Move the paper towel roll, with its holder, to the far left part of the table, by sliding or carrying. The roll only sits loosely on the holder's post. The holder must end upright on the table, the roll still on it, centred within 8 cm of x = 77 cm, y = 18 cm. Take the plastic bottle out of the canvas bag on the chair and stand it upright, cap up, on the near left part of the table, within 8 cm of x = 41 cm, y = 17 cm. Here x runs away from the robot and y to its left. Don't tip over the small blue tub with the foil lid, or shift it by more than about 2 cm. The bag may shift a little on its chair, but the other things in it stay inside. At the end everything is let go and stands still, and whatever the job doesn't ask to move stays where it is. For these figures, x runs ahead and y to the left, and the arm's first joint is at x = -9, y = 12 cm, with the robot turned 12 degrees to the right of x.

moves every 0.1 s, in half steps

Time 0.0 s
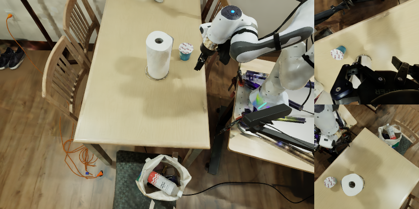C563 R555716419485598511460504408088e676615392

R480492510500494497489
R463482519498486496489
R439472531498478493490
R422464543497472490500
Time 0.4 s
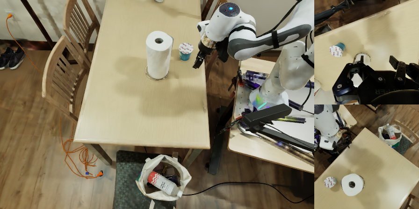C563 R551714421484598510466504406077e673614393

R423468542496474489500
R416470544497474488500
R413472545497472488500
R412470543497470488500
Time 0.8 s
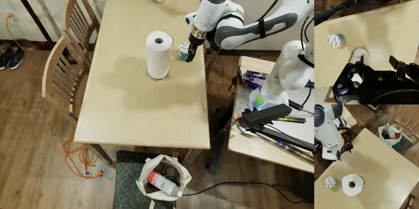C563 R540709426487599507479504402077e662613398

R409474547498468486500
R406478547498468486500
R406484547497468488500
R404490547497466488500
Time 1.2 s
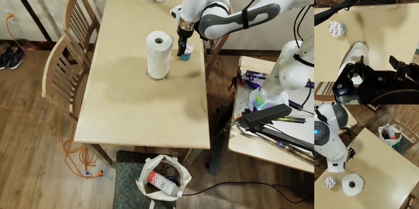C563 R528706433491599504494504400077e649613403

R402492549497466488500
R405494546497468488500
R427494533497478490500
R437494530496480492500
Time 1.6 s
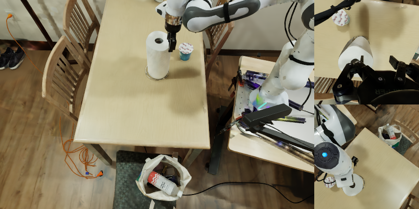C563 R517706438495600502508503400077e635616407

R447494527496482492500
R452490526498482493500
R456490524498484493500
R461492521496486495500
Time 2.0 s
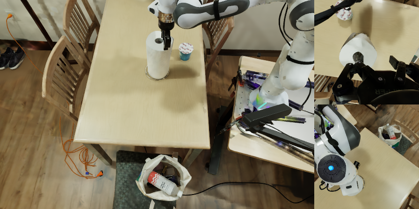C563 R511706441497600501515502401077e628619410

R468494519498488496500
R472494517498490496500
R475492516498490496500
R478492516498490496500
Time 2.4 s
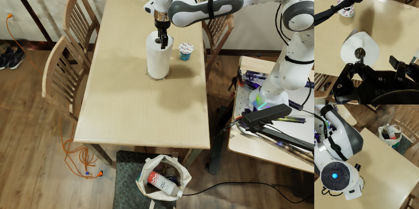C563 R508706443499600501519501402077e624621411

R477492517498490496500
R481492515498492496500
R486494512498494499500
R490494510
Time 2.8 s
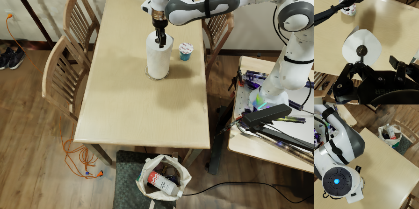C563 R505706444499600501522501402077e621622412

R494494508
R495494506
R495494506
R496494505
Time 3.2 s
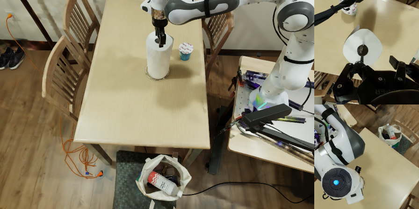C563 R505705445499600501523501403077e621622412

R498496503
hold
hold
R501502496
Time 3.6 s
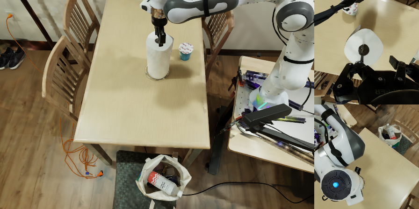C563 R505705445500600500523500403077e620623413

R501502496
R501500496
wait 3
R504516501
R507530500
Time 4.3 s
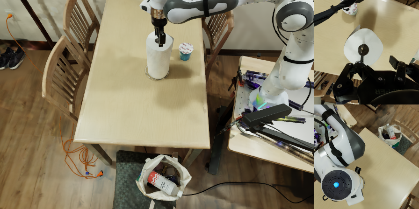C563 R505705445500600500523500403077e620623413

R507532500
R507538500
R504536501
R504534501
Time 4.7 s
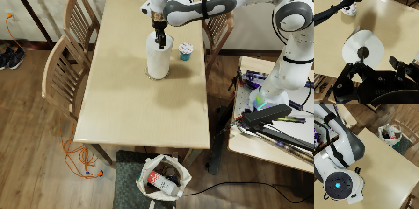C563 R506710445501600500523499403077e619623413

R504530501
R503528500
R503520500
R501520498
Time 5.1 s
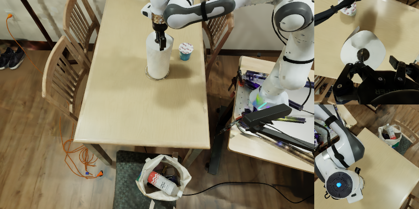C563 R506713445501600500523499403077e619623413

R501522498
R501520498
R501518498
R501512498
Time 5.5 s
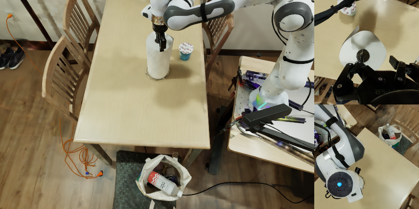C563 R506714445501600500523499403077e619623413

R500508500
R500508500
R500506500
R501506498
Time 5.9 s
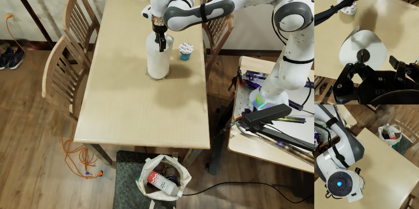C563 R506715446500600500523500403077e619623413

R504504498
R504500498
R504496498
R504494498
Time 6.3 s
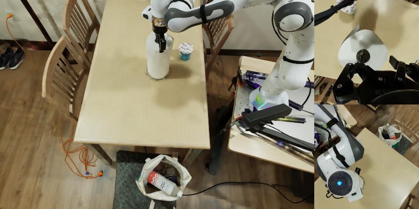C563 R506716445500600500523500403077e619623413

R504492498
R506494499
R506494499
R506498499
hold
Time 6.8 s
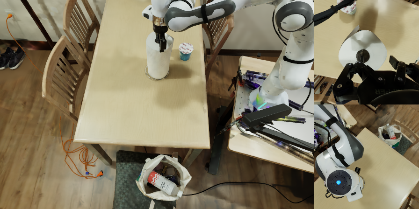C563 R506715445499600500523500403077e620623413

hold
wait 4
R497510500
R497520500
R497526500
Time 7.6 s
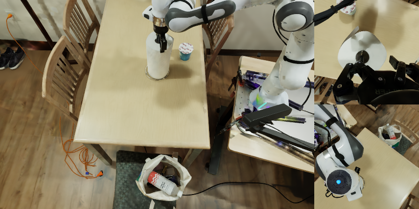C563 R507716445500600500523500403077e620623413

R496522502
R497524500
R497526500
R496528502
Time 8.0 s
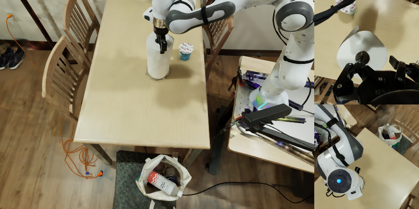C563 R507718445499600500523500403077e620623413

R496532502
R494530501
R493526502
R492520501
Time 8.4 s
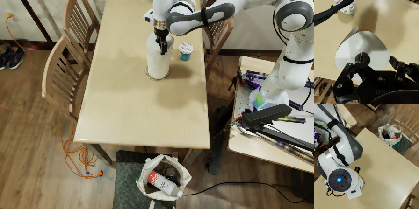C563 R507720445499600500523500403077e620623413

R490516503
R490514503
R490514503
R490510503
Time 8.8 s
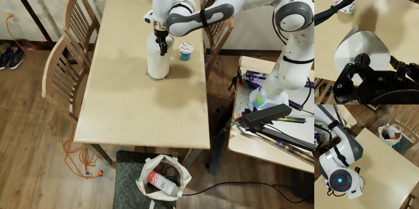C563 R507722445499600500523500403077e619623413

R492504501
R493498502
R493496502
R496494502
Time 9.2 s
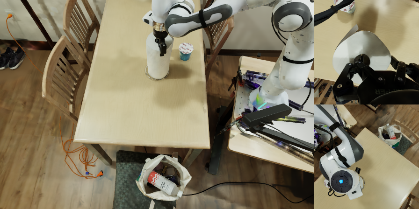C563 R506723445499600500523500403077e618624414

R497494500
R500496500
hold
hold
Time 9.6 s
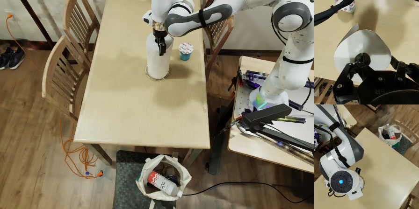C563 R506722445499600500523500403077e618624414

hold
hold
hold
hold
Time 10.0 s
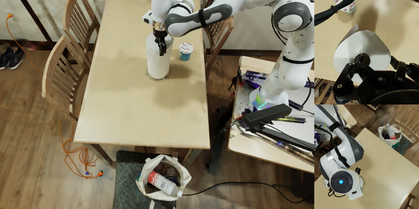C563 R506722445500600500523500403077e618624414

hold
R500500500501502498460
R500500500501502498460
R500500500500502500460
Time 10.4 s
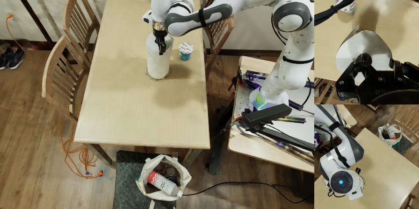C563 R506722445500600500523500403059e618624414

R501504498501502498460
R501506498500502500460
R501506498500502500460
R501506498500502500460
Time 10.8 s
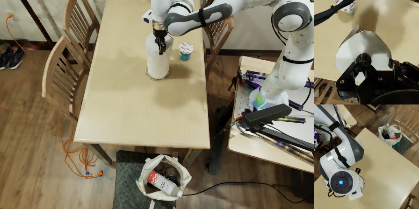C563 R506721445500600500523500403057e618624414

R501506498
R501506498
R501506498
R501504498
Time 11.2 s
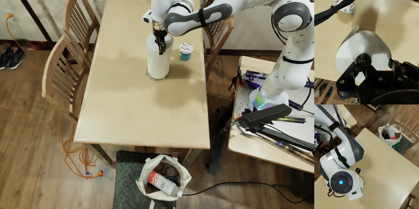C563 R506722445500600500522500403057e618624414

R496496492500496500490
R489488484500492500490
R477486467500484500490
R464484452500474500490
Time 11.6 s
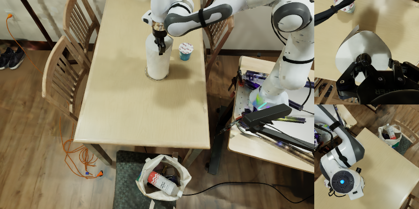C563 R505721444500600500524500403057e618624413

R448484436501464498490
R437484427501458498490
R449484448501466498490
R444486452502464501490
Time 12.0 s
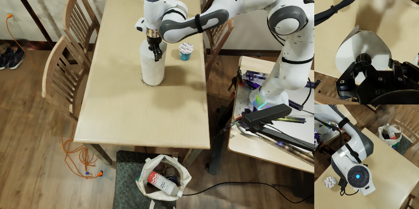C563 R499721433501600499538499408057e613627412

R441486452502460501490
R444486455502462501490
R437486444502458501490
R432486438500456503490
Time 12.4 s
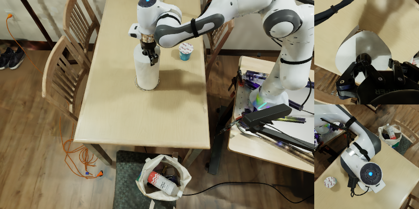C563 R492721425500600499552499415057e609630411

R437486444502460504490
R432486443502458504490
R429484441502456504490
R436484449502460504490
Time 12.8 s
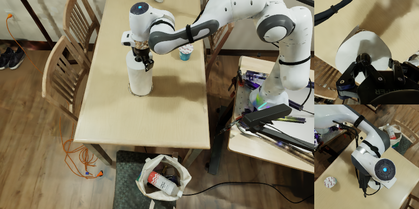C563 R484721416499600499567500425057e603635410

R430484444502458504490
R425484443504456505490
R430484449504460505490
R432484451504462505490
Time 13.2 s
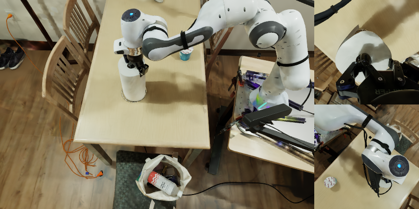C563 R476721407499600500579501438057e597641408

R436484456502464507490
R439486461502468507490
R452486474501476506490
R457486477502478504490
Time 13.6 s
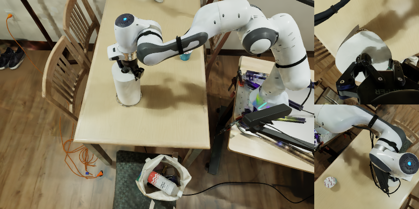C563 R471721401498600500585502448057e592646406

R461484482502480504490
R462486481502480504490
R463486482502480504490
R467486485502482504490
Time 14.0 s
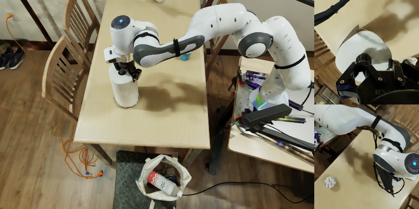C563 R468721399498600499588502452057e589650405

R469486484502484504490
R471486485502484504490
R471486485502484504490
R474486488502484504490
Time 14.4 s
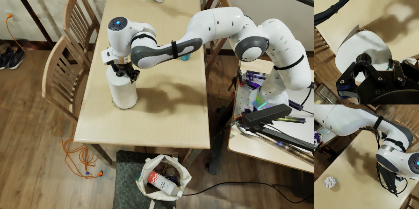C563 R465721397498600500590502456057e587655404

R477486490502486504490
R482486494502490504490
R485486496502490504490
R487486497502492504490
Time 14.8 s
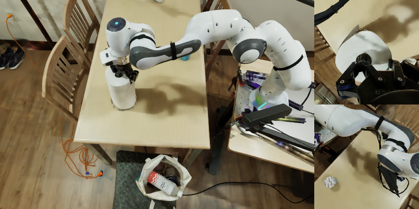C563 R464721396498600500591502458057e586657403

R487486497502492504490
R488486499502492504490
R492486501502496504490
R495486504
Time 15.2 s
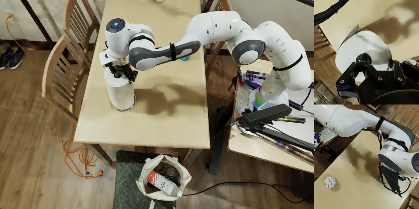C563 R463721395497600500592503461057e585658403

R498486503
R500488503
R500490503
R502492501
